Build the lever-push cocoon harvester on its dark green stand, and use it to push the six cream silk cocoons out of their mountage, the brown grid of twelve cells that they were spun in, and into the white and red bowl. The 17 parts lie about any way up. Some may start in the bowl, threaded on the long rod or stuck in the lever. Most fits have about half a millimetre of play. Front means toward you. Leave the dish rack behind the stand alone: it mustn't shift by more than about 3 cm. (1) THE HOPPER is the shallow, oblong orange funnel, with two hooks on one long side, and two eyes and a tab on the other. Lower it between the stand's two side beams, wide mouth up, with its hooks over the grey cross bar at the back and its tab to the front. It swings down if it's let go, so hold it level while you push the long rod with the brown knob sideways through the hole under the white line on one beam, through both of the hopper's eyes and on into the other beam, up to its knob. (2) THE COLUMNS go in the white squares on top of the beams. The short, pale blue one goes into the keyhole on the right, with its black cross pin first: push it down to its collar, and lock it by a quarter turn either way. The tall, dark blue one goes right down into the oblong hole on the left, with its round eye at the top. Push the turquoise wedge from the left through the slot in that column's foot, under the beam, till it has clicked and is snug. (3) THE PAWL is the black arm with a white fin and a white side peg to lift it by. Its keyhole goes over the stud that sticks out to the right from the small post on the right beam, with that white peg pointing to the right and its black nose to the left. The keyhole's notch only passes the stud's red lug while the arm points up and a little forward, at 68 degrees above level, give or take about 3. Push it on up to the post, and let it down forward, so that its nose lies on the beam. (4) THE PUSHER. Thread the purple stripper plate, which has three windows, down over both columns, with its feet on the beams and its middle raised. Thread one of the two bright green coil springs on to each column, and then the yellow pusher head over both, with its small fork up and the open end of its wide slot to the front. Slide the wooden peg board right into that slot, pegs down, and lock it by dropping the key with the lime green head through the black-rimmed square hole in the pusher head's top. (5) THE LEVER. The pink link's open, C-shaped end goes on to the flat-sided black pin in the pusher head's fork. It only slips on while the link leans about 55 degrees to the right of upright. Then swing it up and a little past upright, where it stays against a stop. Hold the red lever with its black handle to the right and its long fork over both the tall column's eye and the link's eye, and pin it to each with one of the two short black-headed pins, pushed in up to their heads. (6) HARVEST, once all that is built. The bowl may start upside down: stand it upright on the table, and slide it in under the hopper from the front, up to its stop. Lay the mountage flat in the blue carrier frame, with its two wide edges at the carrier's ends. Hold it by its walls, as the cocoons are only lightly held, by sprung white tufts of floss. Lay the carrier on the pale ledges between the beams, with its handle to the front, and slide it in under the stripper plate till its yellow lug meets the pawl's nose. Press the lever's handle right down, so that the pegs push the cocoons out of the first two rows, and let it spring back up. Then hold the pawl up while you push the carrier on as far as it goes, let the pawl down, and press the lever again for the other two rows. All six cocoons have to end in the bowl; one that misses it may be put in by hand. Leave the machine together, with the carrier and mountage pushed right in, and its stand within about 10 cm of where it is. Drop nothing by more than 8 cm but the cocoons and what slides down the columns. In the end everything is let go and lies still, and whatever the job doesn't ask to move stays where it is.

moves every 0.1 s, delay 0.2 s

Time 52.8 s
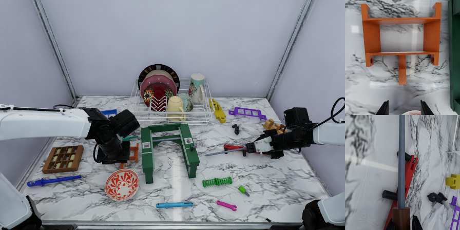C539 R582652374449571548482437575018 L453650354500596528600498507036

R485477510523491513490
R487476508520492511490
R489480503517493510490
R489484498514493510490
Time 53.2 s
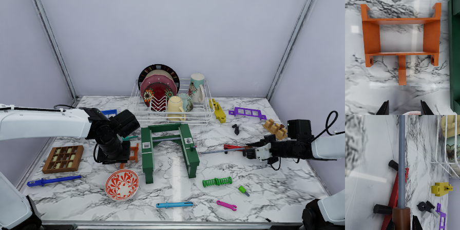C539 R579652374440558555486424563018 L453650354499596528600498507036

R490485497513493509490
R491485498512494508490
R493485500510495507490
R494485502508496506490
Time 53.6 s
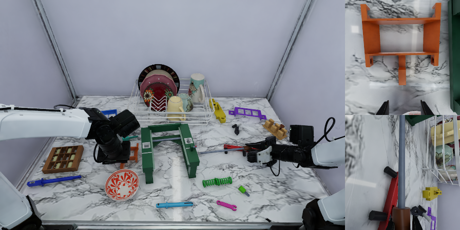C539 R578651373435549558488417555018 L453650354499596528600498507037

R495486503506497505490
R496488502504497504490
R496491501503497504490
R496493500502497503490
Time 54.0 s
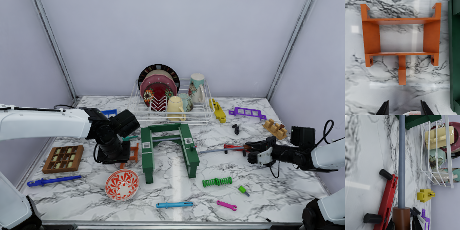C539 R577649373432544559489414550018 L453650354499596528600498507037

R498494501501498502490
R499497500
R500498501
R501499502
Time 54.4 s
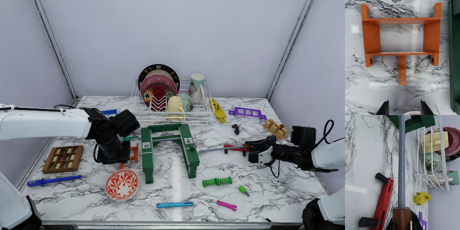C539 R576648373429540558490413548018 L453650354499596528600498507037

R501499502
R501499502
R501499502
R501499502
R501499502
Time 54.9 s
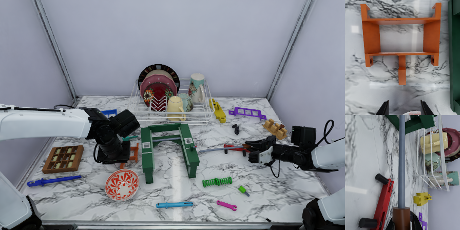C539 R576648373429540558490413549018 L453650354499596528600498507037

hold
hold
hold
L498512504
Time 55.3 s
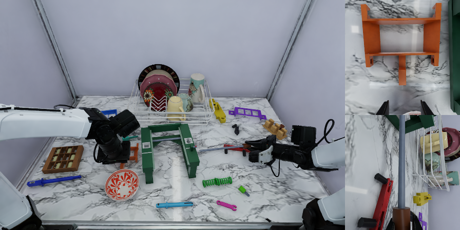C539 R576647373429541558490413549018 L453650355499596528600498507037

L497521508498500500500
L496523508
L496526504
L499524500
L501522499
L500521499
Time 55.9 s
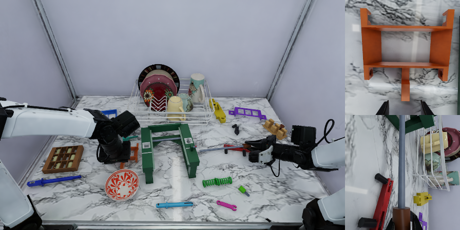C539 R576647373429541558490413549018 L452656358498596528599499510037

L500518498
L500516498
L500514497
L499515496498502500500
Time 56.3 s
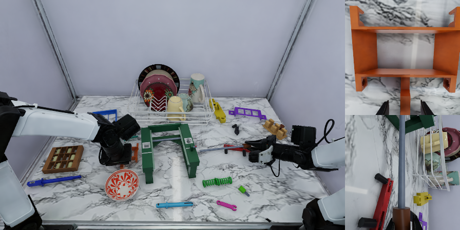C539 R576647373429541558490413549018 L452660360498596529600499510037

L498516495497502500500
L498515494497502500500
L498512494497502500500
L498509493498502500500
